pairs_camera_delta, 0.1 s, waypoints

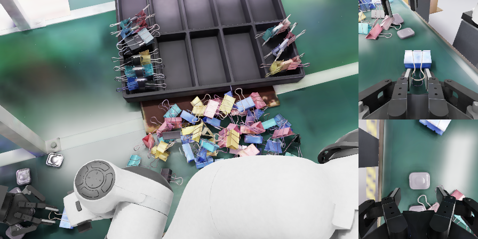R -168 234 835, -8 40 91, -39 -85 35, 60. L -354 261 865, 80 33 50, -16 92 -36, 22. Camera 936, 0 -37 -93

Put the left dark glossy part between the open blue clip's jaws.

R: position x=+0 y=+0 z=+0 rotation rx=-0.2 ry=-0.1 rz=+0.3 grip=-1 | L: position x=+0 y=+14 z=+36 rotation rx=+0.4 ry=-2.7 rz=+1.2 grip=-22
